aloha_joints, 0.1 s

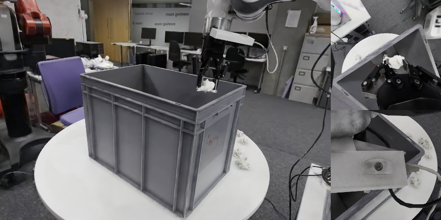R joints 41 -1 -23 -102 11 102 49, 518 221 453, -5 20 -98, 54 83 14, 50. Camera 185 886 649, 56 -74 -37, -78 -62 5
[0.713, -0.025, -0.395, -1.773, 0.195, 1.772, 0.847, 0.57]

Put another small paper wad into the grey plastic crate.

[0.679, 0.088, -0.423, -1.703, 0.259, 1.809, 0.800, 0.13]
